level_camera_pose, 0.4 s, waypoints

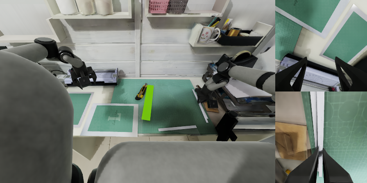R 400 528 421, 1 100 0, -100 1 6, 9. L -276 397 433, 1 100 -1, -87 1 -49, 67. Base. Camera 547, 0 72 70, 100 0 0
R600632355501600500400501506009 L431599358501600499413501451067 B500500500

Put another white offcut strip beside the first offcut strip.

R600632356501600500400501506022 L431599358501600498413500451068
